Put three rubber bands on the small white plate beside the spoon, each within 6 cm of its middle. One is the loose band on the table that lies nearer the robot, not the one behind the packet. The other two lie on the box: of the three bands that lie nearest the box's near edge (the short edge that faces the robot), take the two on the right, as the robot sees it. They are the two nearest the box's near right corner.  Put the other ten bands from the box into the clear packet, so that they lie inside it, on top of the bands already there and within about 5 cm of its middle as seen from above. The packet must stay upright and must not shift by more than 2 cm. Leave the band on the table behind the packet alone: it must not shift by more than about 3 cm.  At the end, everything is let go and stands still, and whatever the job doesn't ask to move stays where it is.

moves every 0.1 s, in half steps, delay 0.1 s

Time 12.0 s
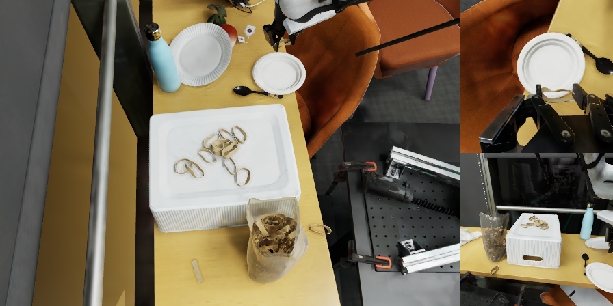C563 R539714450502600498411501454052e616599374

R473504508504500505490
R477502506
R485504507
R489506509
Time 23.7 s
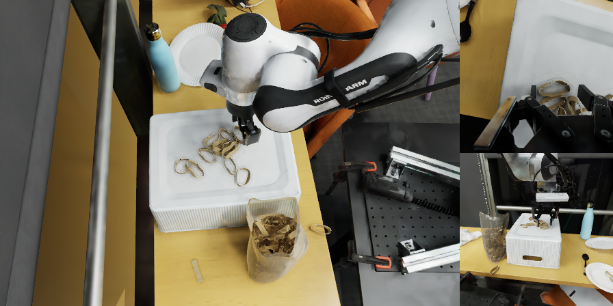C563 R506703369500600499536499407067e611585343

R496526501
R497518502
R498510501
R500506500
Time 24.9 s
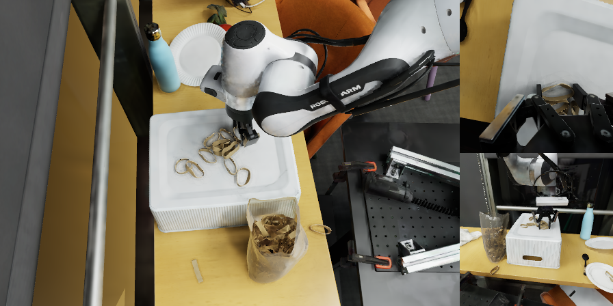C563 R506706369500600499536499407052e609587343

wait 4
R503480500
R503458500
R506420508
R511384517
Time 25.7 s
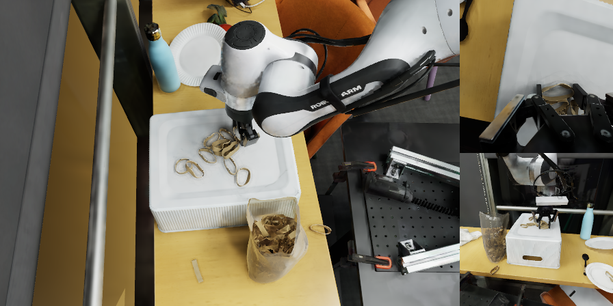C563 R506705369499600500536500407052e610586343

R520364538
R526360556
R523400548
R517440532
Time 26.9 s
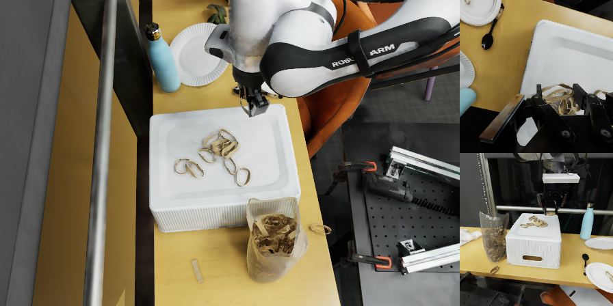C563 R510684377500600501536501407052e618579342

R495498497
R495502497
R496504498
R497504500
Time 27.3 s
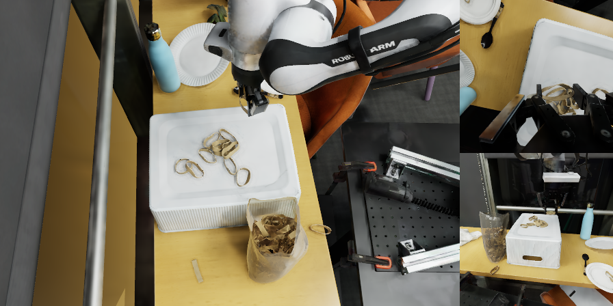C563 R510683376500600500536500407052e618579343

hold
hold
hold
hold
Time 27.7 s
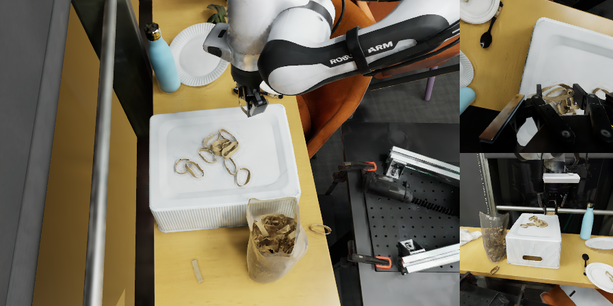C563 R509684376500600500536500407052e618580343

hold
R509514534500508500490e497506512
R532556622500524500490e490520546
R577612737500548500490e485544591
R566604710501544502490e486540582
R608640764501558502490e491558611
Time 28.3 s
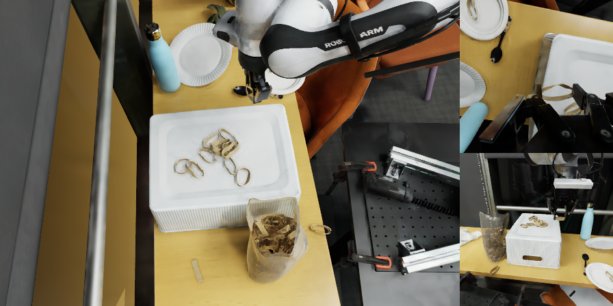C563 R516691394501600499525499403052e618582349

R570600671502540503490e492544575
R609618704504550505490e504554593
R634622707504554505490e515556597
R604590655505542503490e514544573
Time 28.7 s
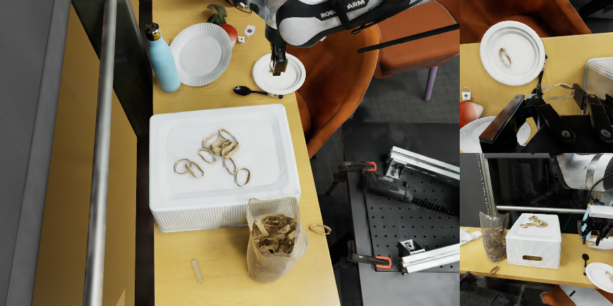C563 R534709428501600498501498400052e618589364

R585572619504534502490e512536557
R532536557505518503490e503520526
R496512518505510503490
R481498502505506503490
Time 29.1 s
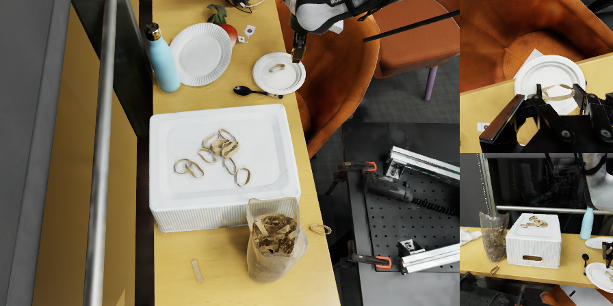C563 R549721446501600497485497401052e620595374

R482494499505504503490
R487496500506504501490
R492498499506504501490
R494500499506504501490
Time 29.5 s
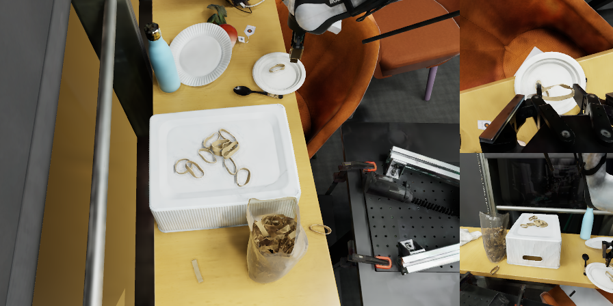C563 R547720446500600498484498401052e620595374

hold
R505502503
R508502501
R510502500
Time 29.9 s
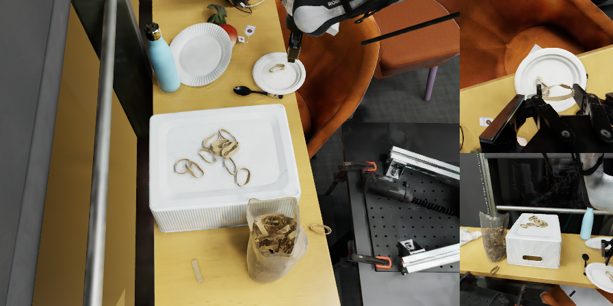C563 R546720447499600500483499402052e619595374

R507502499
R506500498
R503498498
R502496499
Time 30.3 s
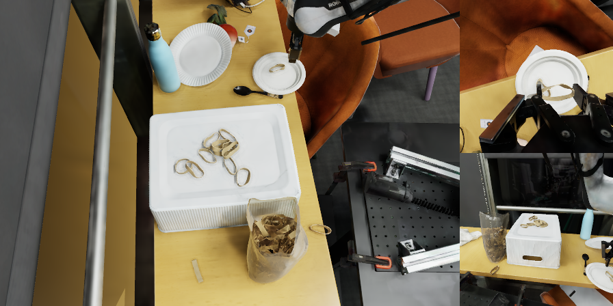C563 R547721447500600500482500402052e619595374

R502496499
R502496499
R503496500
R503516498500502500490
R502534496500506500490
R502554496500510500490
R499568496500510500490
R497578500500512500490
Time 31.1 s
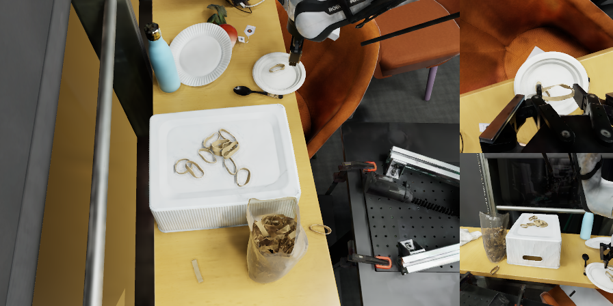C563 R548724446500600500480500402052e619596374

R496582501500512500490
R494578502500508500490
R492574503
R491560507
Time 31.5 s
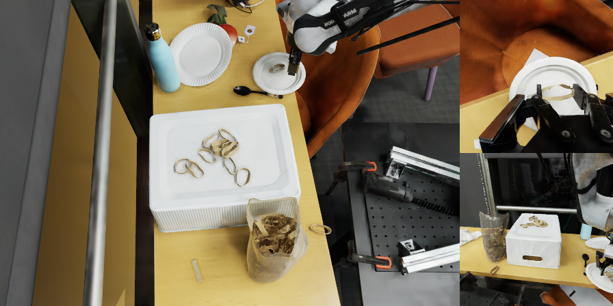C563 R548734444500600500476500403052e616600376

R489550509
R489534511
R485522514
R485514514498502501514
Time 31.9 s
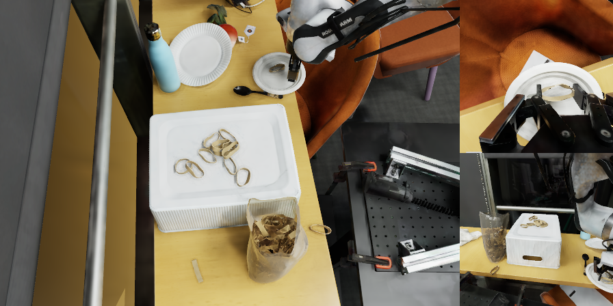C563 R549740444500600500476500403052e615603377

R484510512498502501508
R484512512498502501508
R486512511
R489512509
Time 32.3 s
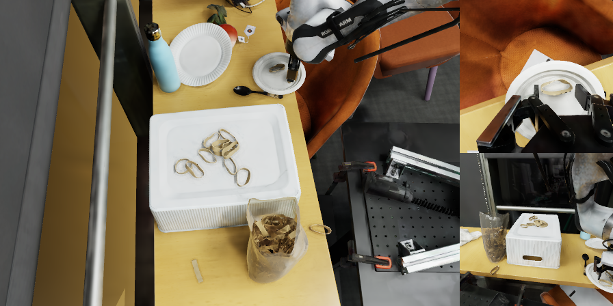C563 R548740445500600501475501403059e615604377

R494510505
R496506501
hold
R500498497
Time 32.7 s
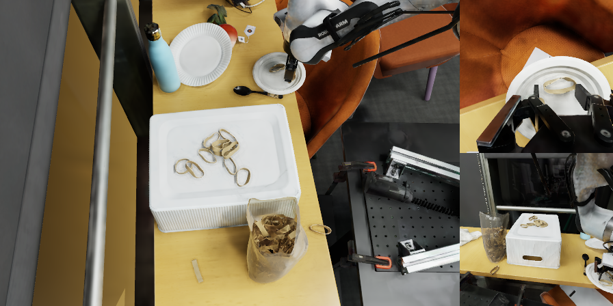C563 R547742446500600501475501403059e614606378

R502496496
R502496496
R502474496
R502452496
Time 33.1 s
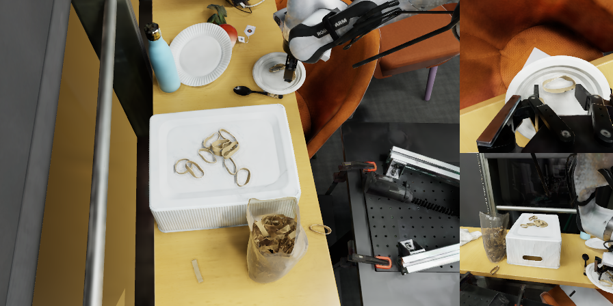C563 R547742446500600500474500403059e614606378

R495416484
R490386467
R476372437
R468372413
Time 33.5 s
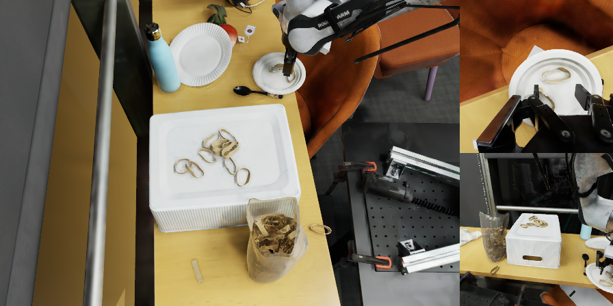C563 R544733446500600500475500403059e615602376

R466382392
R468390385
R474396386
R476398392500498497500
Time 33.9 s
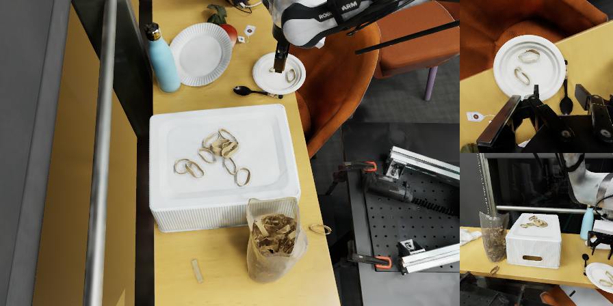C563 R535716433499600500475499403059e616593368

R479398395
R478396398
R479398402
R480402406
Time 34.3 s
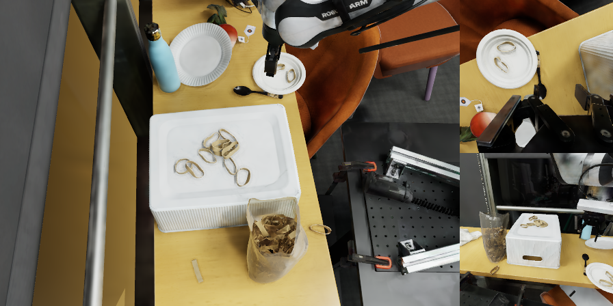C563 R527701419499600498476498403059e618586360

R497432434
R510460464
R520486487
R524500499
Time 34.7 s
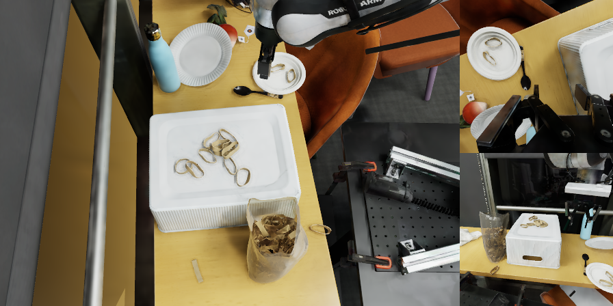C563 R522691409499600498476498403059e620582354

R526502500
R524502501
R521498501
R513494500
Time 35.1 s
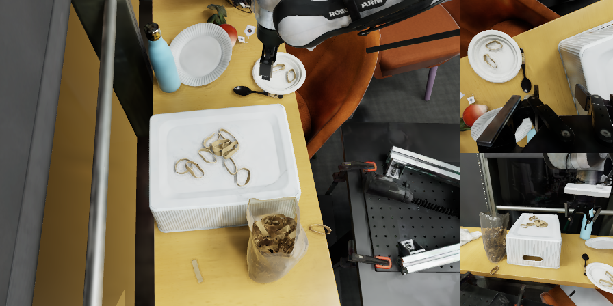C563 R524692409501600498476499403059e620582354

R506492498
R499494498
R496498501
R494504502
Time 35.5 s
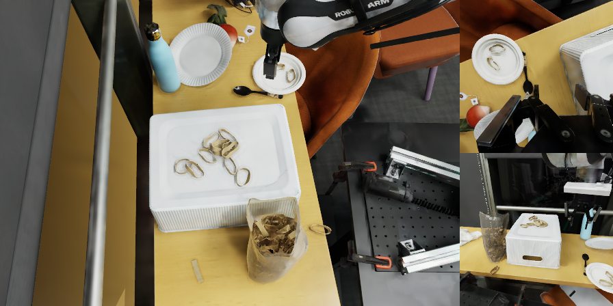C563 R526690409501600500476500403059e622580353

R494506502
R496506501
R496504501
R497502502
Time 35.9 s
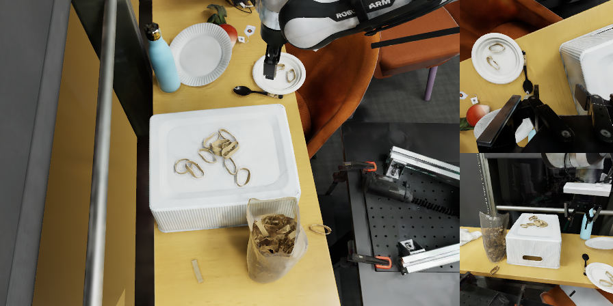C563 R526690409500600500476500403059e622580353

R497502502
R497502502
R497502502
R490502497e496504501
R472500484498504501500e486510498
R445498462498512501500e472518494
R412498437500520500500e455528487
R382496407500526500500e437540481
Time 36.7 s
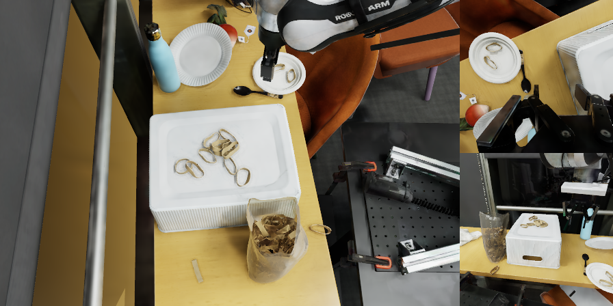C563 R523690406500600500472500404059e621581353

R363498381499530498500e423550474
R357500360498534497500e414560465
R359500346498538494500e411568458
R366500336498540494500e411572451
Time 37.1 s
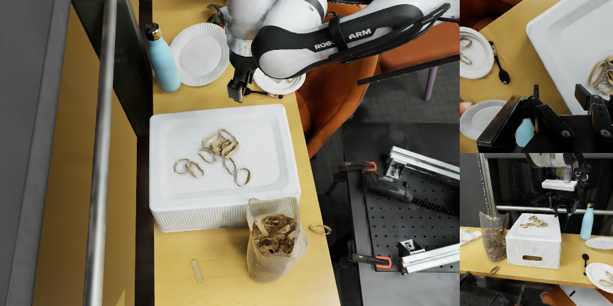C563 R505689387497600500458499409059e613585348

R376500333498540494500e416576444
R392502336499538493500e420576440
R408502346501534494500e430574440
R426502363501530494500e438568444
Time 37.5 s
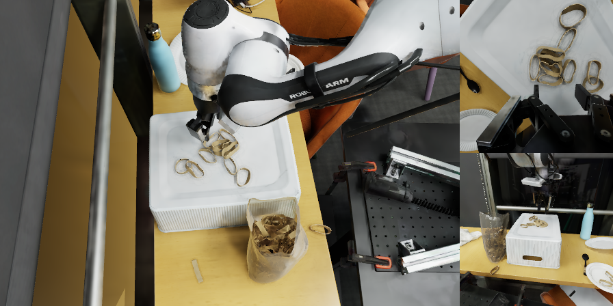C563 R487689359497600499441498419059e604592340

R443502392501524494500e450560453
R463502430501516494500e463548466
R478500466501510494500e474536480
R490500490501504494500
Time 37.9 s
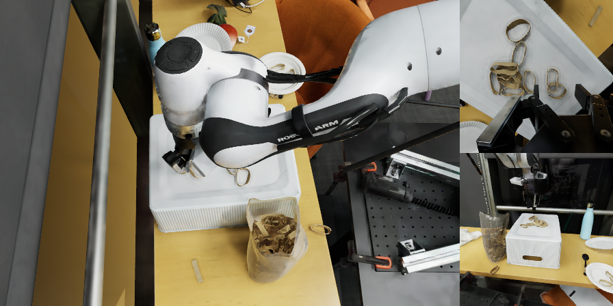C563 R479689342497600500432498427059e598598334

R496498498501502494500
R499498498501500494500
R501498494499500493500
R501498494499500493500
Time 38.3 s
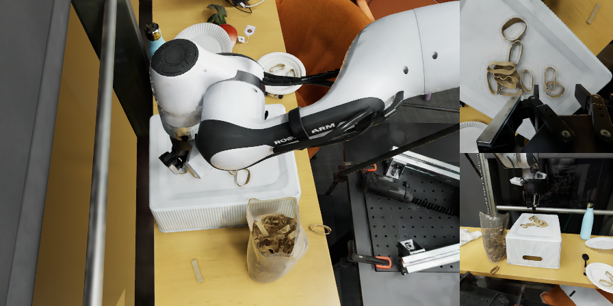C563 R478689342497600500431498428059e597600334

R499500493
R497502492
R497502492
R499500496
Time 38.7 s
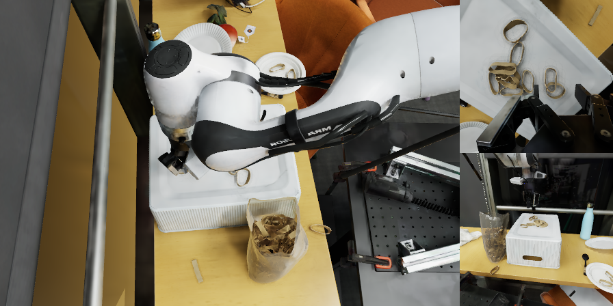C563 R478689342500600501431501428059e596601333

hold
hold
hold
hold
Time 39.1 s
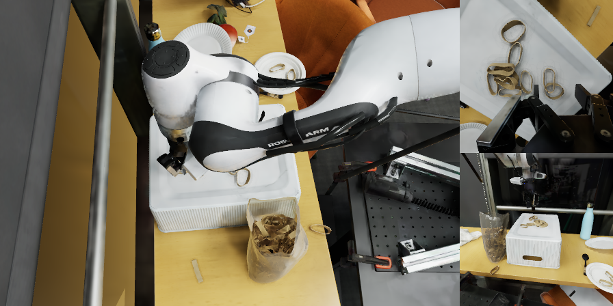C563 R478689341500600500431500428059e596602333

hold
hold
R503518500500498500480
R501538502500498500480
R501556502500498500483
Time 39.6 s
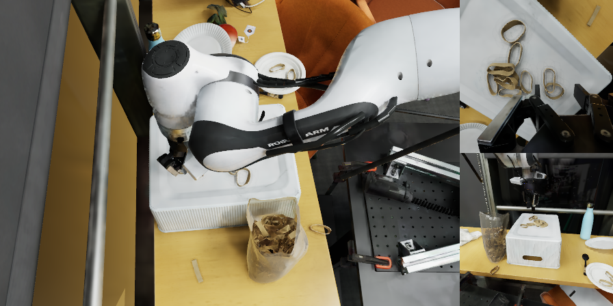C563 R478690341500600500431500428052e595602333

R500570503498498501493
R495570504
R495566504
R494554505
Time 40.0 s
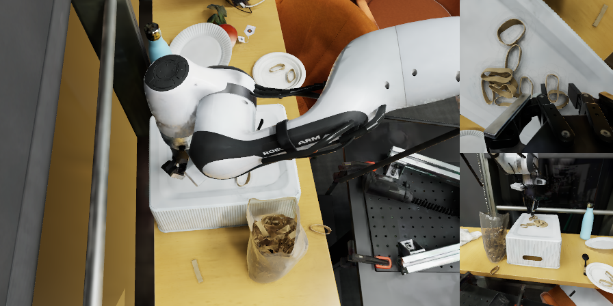C563 R478698341502600500431502428039e594605333

R495544504
R495532504
R495524504
R495516504
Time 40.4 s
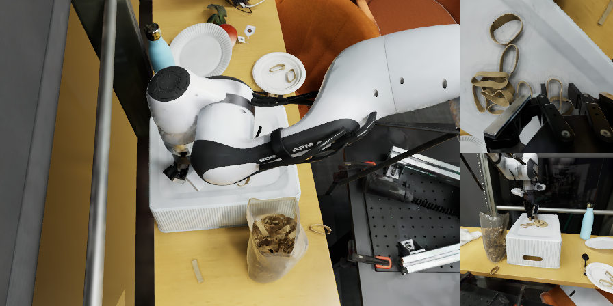C563 R478704342502600500431502428039e593608333

R495512504
R498506501
R501504502
R501504502499500506461
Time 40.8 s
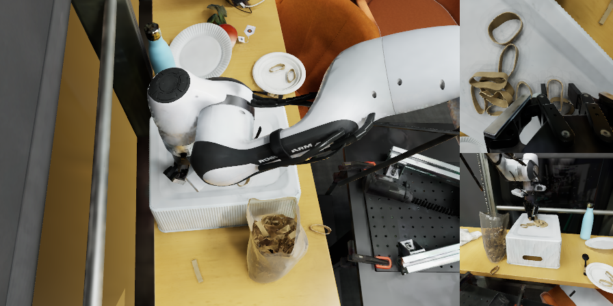C563 R478705342502600500431502428039e592608333

R501504502499500506461
R501502502501500504464
R501502502501500504474
R501502502501500504474
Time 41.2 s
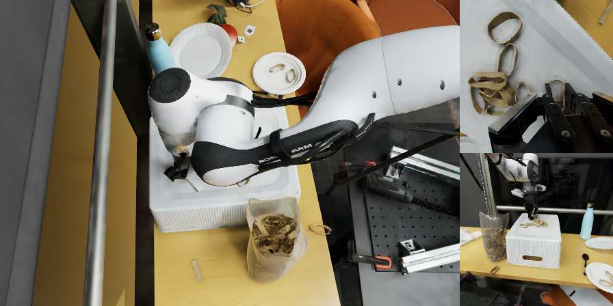C563 R478705342502600500431501428026e592608333

R503502500501500504474
R504502502
R504502502
R504502502
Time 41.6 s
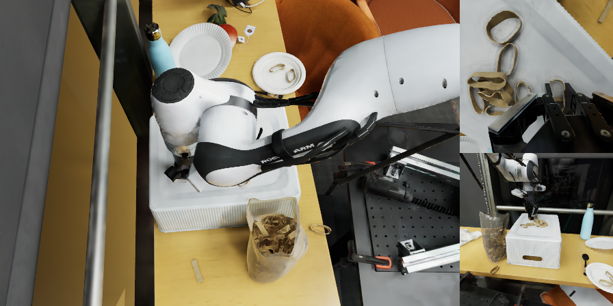C563 R478705342500600500431500428026e593607333

R504502502
R504486502
R504470502
R504446502
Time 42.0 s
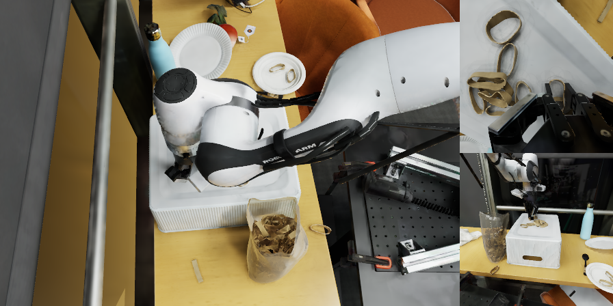C563 R478705342499600500431499428026e594605333

R503422500
R507430499
R509448498
R507470499
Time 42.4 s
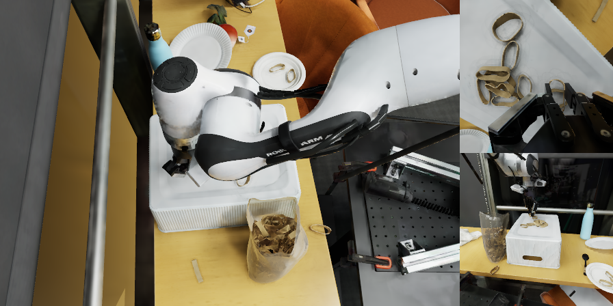C563 R477698342498600500430499428026e595603333

R506488498
R506494498501498494490
R506494498
R502492499
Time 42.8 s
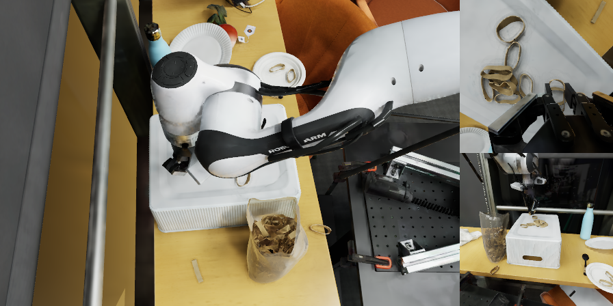C563 R478696342499600500430499428026e596602333

R497492500
R494492499
R494496499
R494500499
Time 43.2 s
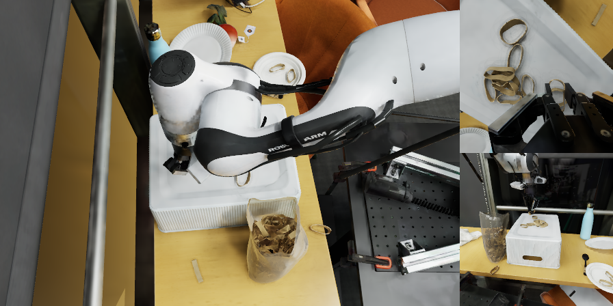C563 R479695342500600500431500428026e596602333

R494504499
R496504501
R496506501
R496506501
R496504501
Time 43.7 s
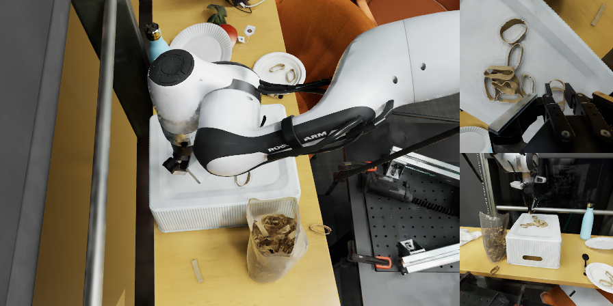C563 R478695342500600500431500428026e595602333

hold
hold
hold
hold
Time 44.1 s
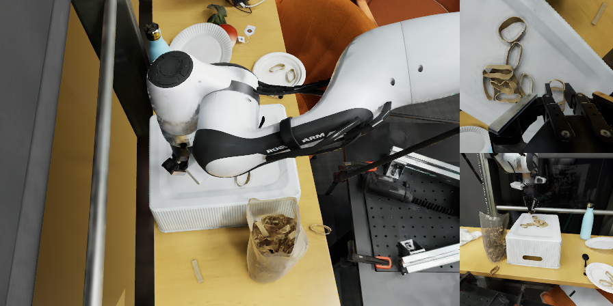C563 R478695342500600501431500427026e595603333

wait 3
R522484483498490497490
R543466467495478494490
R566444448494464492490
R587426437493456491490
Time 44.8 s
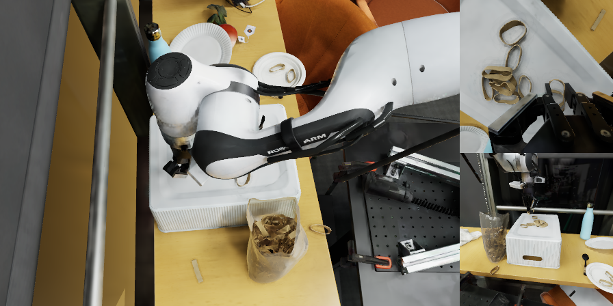C563 R479694339501600499436500423026e596602332

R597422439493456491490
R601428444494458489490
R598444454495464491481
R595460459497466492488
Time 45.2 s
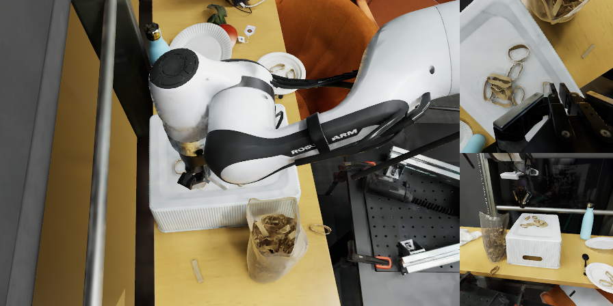C563 R488683330506600497453500412009e601594331

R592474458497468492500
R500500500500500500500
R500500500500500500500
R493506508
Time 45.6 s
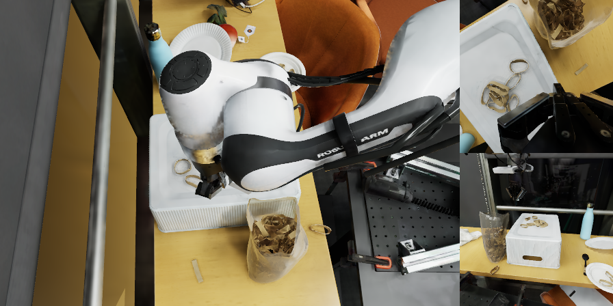C563 R494679324509600496463500407000e606589330

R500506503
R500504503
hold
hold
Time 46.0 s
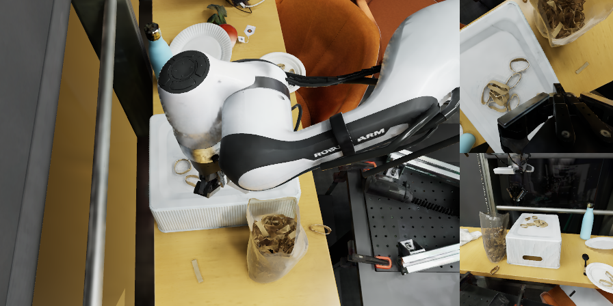C563 R494680325509599496463500407000e605589330

R482510516502502503540
R465520530502502506540
R448530541503504508538
R436536545503504510528
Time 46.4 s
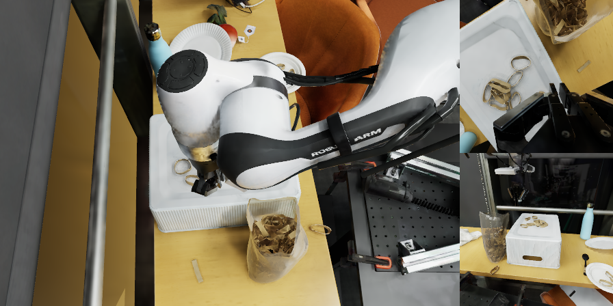C563 R492680327509600497462500407017e604590330

R445530533502502509520
R447528529502502509511
R449524525501500512500
R449520525501500512500
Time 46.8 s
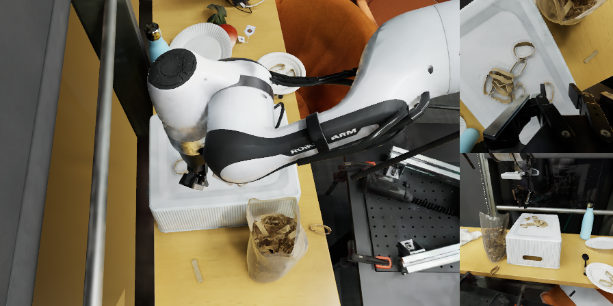C563 R486685332507600498460501408041e600596331

R459514519502500509500
R464512518502500509500
R465510517502500509500
R467510516501500507500
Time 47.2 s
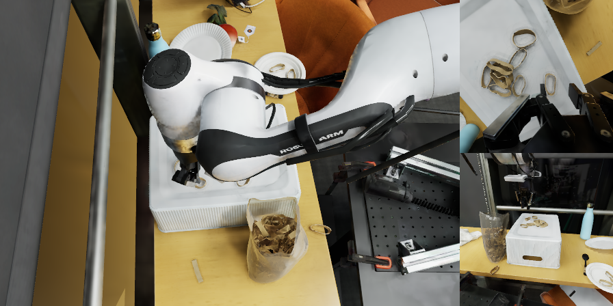C563 R482687335504600499460501408041e597599332

R470510516501500507500
R470510516501500507500
R471512515501500507500
R471510515501500507500
